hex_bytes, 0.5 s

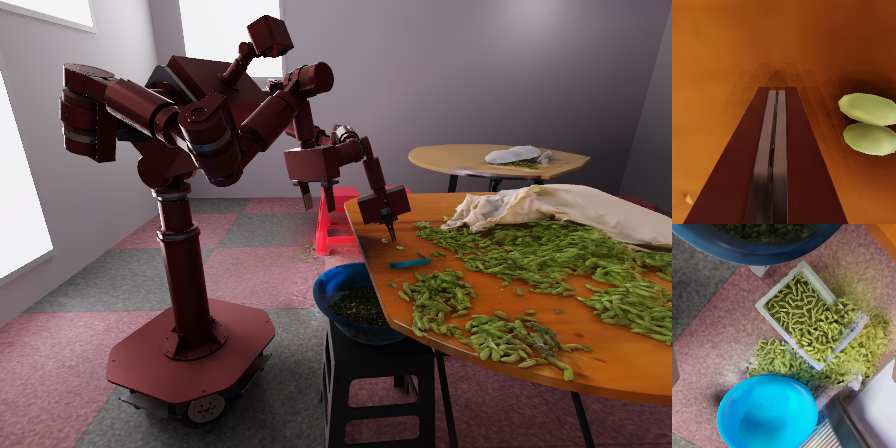R -41 259 844, 17 98 -4, 70 -15 -70, 74. L 174 407 1007, 31 95 -2, -95 31 4, 0. Camera 428, 0 34 94, 100 0 0

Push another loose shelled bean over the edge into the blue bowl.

80080080080080080000080993D7D17FE7CD78EFFF
